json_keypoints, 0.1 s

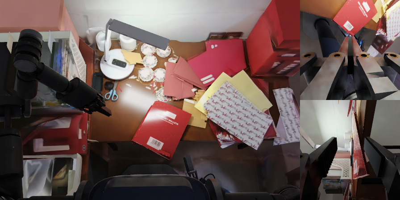R 194 -168 33, 98 22 0, 0 1 -100, 44. L 323 144 334, -12 -48 -87, 33 -85 42, 0. Camera 54 0 1205, 34 -1 -94, -2 -100 0
{"right": {"points": [76.3, -194.3, 32.2, 193.4, -168.7, 64.6, 193.6, -168.1, 0.7]}, "left": {"points": [337.5, 201.3, 438.3, 326.2, 135.5, 338.1, 319.7, 152.4, 329.7]}}

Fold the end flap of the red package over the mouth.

{"right": {"points": [75.5, -194.3, 32.7, 192.7, -168.8, 65.6, 192.7, -168.2, 0.2]}, "left": {"points": [337.4, 201.4, 438.2, 326.1, 135.7, 338.0, 319.6, 152.6, 329.6]}}
